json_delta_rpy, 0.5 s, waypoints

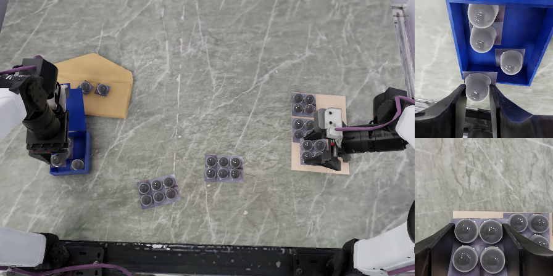R 263 -244 64, 5 83 -56, 100 -3 4, 50. L 225 329 64, -3 13 -99, 12 -98 -14, 23. Camera 15 -10 833, 33 0 -94, 3 -100 1

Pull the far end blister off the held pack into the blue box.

{"right": {"position": {"x": -5.1, "y": 5.9, "z": 2.0}, "rotation": {"roll": 3.9, "pitch": 2.5, "yaw": -1.3}, "grip": 0.52}, "left": {"rotation": {"roll": -0.1, "pitch": 0.1, "yaw": 0.1}, "grip": 0.19}}
